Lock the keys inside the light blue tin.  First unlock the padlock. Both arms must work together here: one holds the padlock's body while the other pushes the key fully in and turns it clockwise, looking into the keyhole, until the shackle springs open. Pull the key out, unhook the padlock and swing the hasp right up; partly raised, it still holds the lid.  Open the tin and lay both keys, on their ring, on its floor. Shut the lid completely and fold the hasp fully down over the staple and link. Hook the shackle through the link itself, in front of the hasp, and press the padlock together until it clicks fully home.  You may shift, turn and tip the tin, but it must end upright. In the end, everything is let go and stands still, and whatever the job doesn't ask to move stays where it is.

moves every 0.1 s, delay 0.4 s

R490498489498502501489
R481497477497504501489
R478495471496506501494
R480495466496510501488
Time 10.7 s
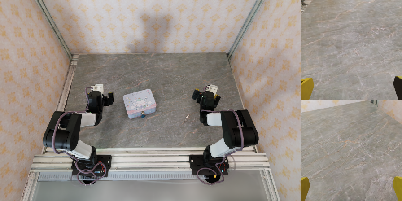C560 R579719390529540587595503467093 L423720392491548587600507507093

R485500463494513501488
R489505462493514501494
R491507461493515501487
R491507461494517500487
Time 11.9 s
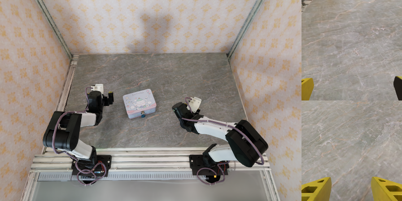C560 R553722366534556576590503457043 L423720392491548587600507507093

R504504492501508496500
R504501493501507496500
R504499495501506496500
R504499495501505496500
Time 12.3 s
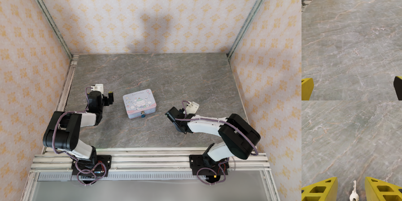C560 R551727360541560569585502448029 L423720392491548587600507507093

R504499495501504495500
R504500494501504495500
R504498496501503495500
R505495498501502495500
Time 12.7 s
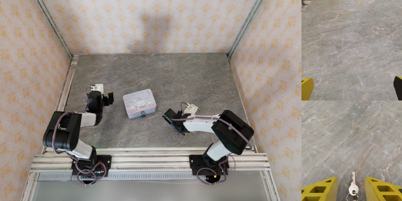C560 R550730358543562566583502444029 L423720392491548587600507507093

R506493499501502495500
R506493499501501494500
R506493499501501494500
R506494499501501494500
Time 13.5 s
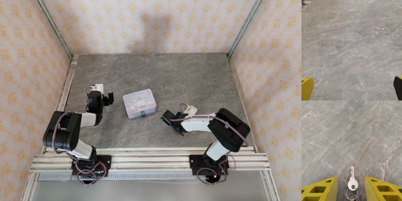C560 R550732357545562564581502441029 L423720392491548587600507507093

hold
hold
hold
hold
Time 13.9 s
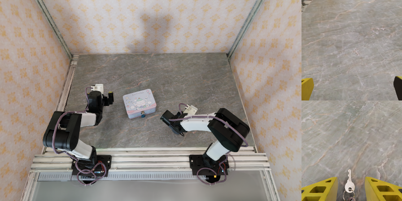C560 R551731357548560565581500441029 L423720392491548587600507507093

R499504500
R499506500499498500500
R498509500
R497510501
R498512500
R498512500
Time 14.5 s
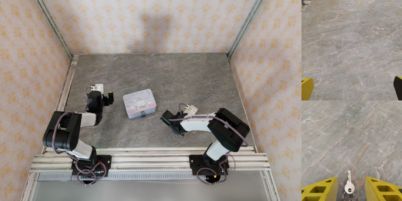C560 R551731357548559565581499441029 L423720392491548587600507507093

R498512499499498501500
R498511497498498501500
R498509498498498502500
R498507498498498502500
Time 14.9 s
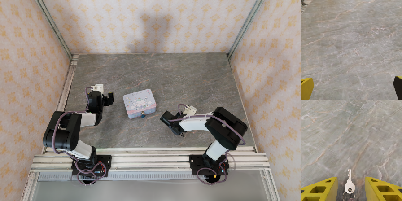C560 R551733357548559565581498441029 L423720392491548587600507507093

R498506499498498502500
R498505499498499502500
R498505499498499502500
R498505499
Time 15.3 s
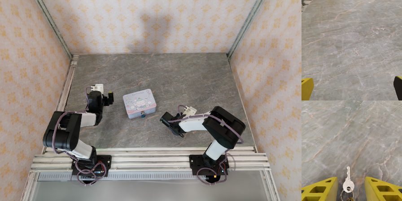C560 R551734357548559565581498442029 L423720392491548587600507507093

R498505498
R499505498
R499504499
R499502500
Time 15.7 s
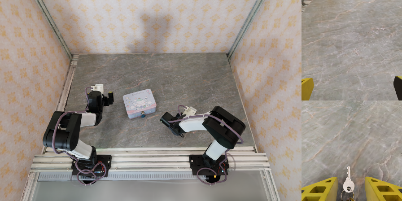C560 R551735357548559565581498442029 L423720392491548587600507507093

hold
hold
hold
R500499501
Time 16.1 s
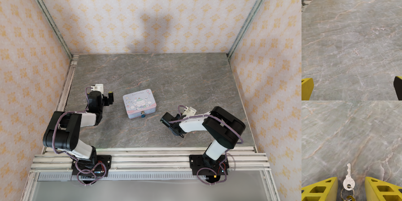C560 R550736356546561564582498443029 L423720392491548587600507507093

R500497501
R500499502
R500500503
R500500502
R500500502
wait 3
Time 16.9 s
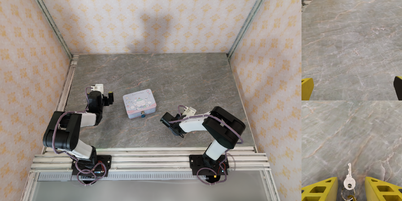C560 R550736357546561565582498443029 L423720392491548587600507507093

hold
hold
hold
hold
R500500501500500500494
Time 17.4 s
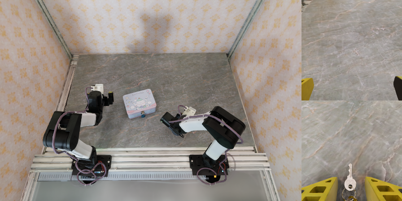C560 R550736357546561565582498443029 L423720392491548587600507507093

R501500501500500500494
R501500500500500500488
R501500500500500499488
R501500499500500499490
R501500499499500499492
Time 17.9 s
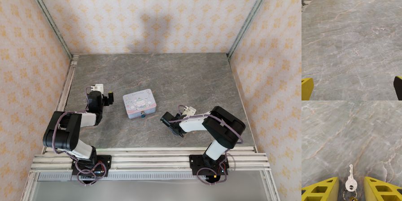C560 R550736357546561565582499443025 L423720392491548587600507507093

R501501499499500500493
R501501499499500500495
R501501499499500500495
R501501499499500500504
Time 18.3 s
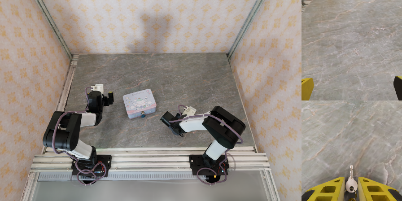C560 R550736358546560565582499443013 L423720392491548587600507507093

hold
hold
hold
R498488501500496500500 L504488490501499500495
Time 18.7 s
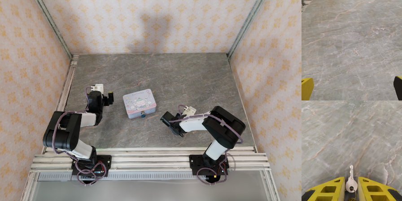C560 R550736358546560565582499443013 L423720392491548587600507507093

R496475503500493500500 L508476481502498500495
R495472505502487500500 L515469472503497500493
R494472508505482500500 L520468469504495499500
R496482506505484499500 L511485475500494500500
R492486509506482499500 L510497473497492501500
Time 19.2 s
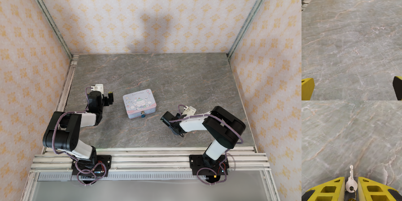C560 R550735358545561565583498444013 L424719391491548587600507506090

R486483514507480501500 L512500471497491501500
R487483514508483503500 L511498476498492501500
R483480517510482504500 L511494476501491500492
R480481519510479505500 L511494475501490501492
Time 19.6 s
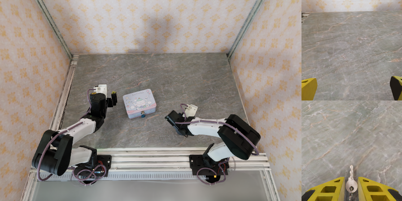C560 R551730357536562570590495457013 L433708384493542590600505505085

R483482517510483505500 L510493480502491501500
R480480519511481506500 L513490480503491500500
R476478521511479506500 L514487480504489500500
R479479519511482506500 L513485485505490499500
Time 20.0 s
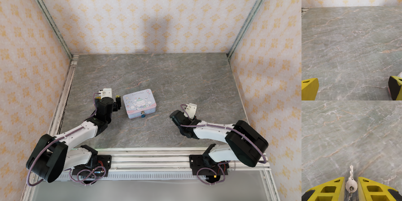C560 R550729358525562575596494473013 L440708377492544589600506506079

R477477521512480507500 L516485486505490499493
R474477522513478507500 L517489485505489500493
R478477520512482507500 L514492487504490501500
R474477522513480507500 L517493486505490501500
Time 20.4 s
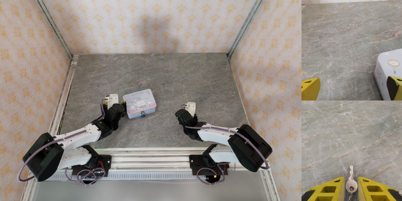C560 R548730361511562578599494490013 L449709369491544589600507506077

R472478523513477507500 L517495485505489500500
R476481520512481507500 L514494488505491501500
R475479519512481507500 L517496487506491501492
R473478520513481507500 L517498486507490501492
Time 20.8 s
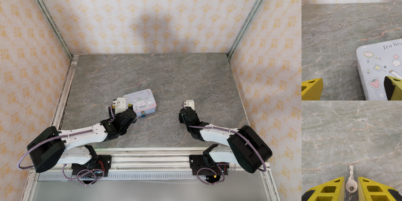C560 R545729364497561579600496507013 L458708364490543590599506509071

R477477519513485507500 L516497489506492502495
R481475517513489506500 L517499488507492502495
R483471515513493507500 L516500488508491502495
R486471514513496507500 L514500490507493503500
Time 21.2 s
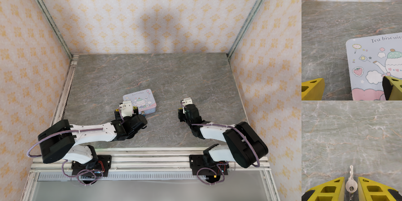C560 R542730368483560578597497523013 L466710360486542590599504513065

R488473514512498506500 L515504490507494503494
R490473514512498506500 L515506492508493504494
R491476513511499506500 L514503494508495504500
R492479511509499505500 L512507495508496505493
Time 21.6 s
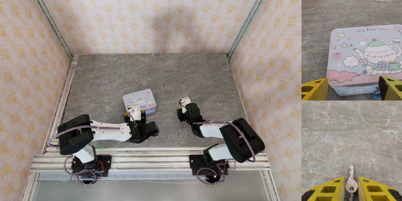C560 R540731368475560576595498532013 L476713356484541590598502517058

R494483509507500504500 L506506497509495505493
R496488506505500503500 L510507499509496505500
R497491504503500502500 L506503499508498506500
R499494503 L500500501507499506500
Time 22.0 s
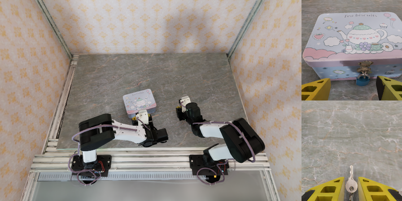C560 R538728370473555579594499534013 L483719353480541589598500522051

R499496502 L499498503507499507500
R499497501 L501500504507500507500
L500501504506500508500
L499500504506500507500
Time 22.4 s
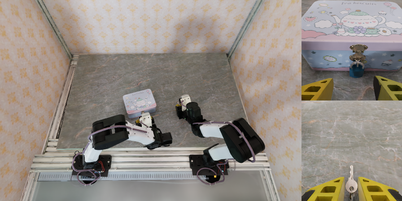C560 R538726372471551581594499534013 L487725353476539589596498526046

R501502499 L501499505506500506500
R501502499 L502498505507500505500
R501502499 L502499506507500505500
R501502498 L502497505507501504500
